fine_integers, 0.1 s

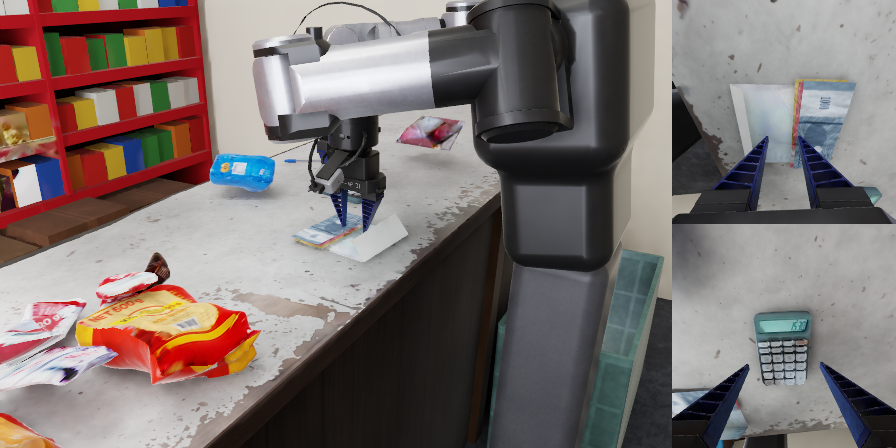R 458 -190 48, 0 0 -100, -15 -99 0, 103. L 314 25 31, 0 0 -100, 100 -5 0, 45. Camera -203 936 470, 48 -79 -39, -85 -52 1
45760,-19007,4805,31320,-2356,-52,10256,31399,2479,3134,-22721,-21634,-30,4487

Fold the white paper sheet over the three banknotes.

45757,-18992,4812,31318,-2372,-53,10340,32619,2334,3316,-22621,-21745,22,4658
